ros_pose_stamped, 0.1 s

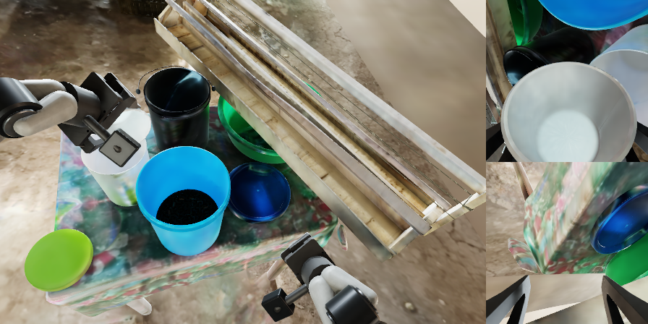R 419 -220 126, 53 0 -85, 61 70 38, 62. L 587 158 290, 52 -26 -81, -58 59 -56, 76. Base. Camera 239 -44 711, 56 -5 -83, 6 -99 11
right_pose: {position: {x: 0.4192, y: -0.2202, z: 0.1260}, orientation: {x: 0.373, y: 0.886, z: 0.106, w: 0.254}}
right_gripper: {position: 0.0621}
left_pose: {position: {x: 0.5870, y: 0.1577, z: 0.2899}, orientation: {x: -0.384, y: 0.871, z: -0.237, w: 0.195}}
left_gripper: {position: 0.0763}
base: {forward: 0.0000, left: 0.0000, turn_left: 0.000}

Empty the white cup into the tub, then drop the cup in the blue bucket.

right_pose: {position: {x: 0.4405, y: -0.2152, z: 0.1203}, orientation: {x: 0.402, y: 0.884, z: 0.095, w: 0.221}}
right_gripper: {position: 0.0545}
left_pose: {position: {x: 0.5743, y: 0.1346, z: 0.2878}, orientation: {x: -0.423, y: 0.867, z: -0.224, w: 0.140}}
left_gripper: {position: 0.0699}
base: {forward: -0.0001, left: -0.0002, turn_left: 0.000}
